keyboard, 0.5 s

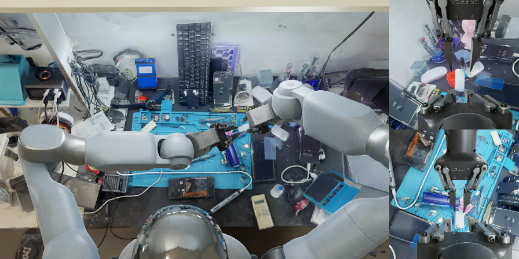R 180 1078 452, -23 96 16, -39 -24 89, 30. L 156 1124 456, 67 59 45, 39 24 -89, 18. Camera 1269, 1 93 38, 100 -1 0

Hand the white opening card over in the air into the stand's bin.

R> d3 f18 w5 x1 L> x15
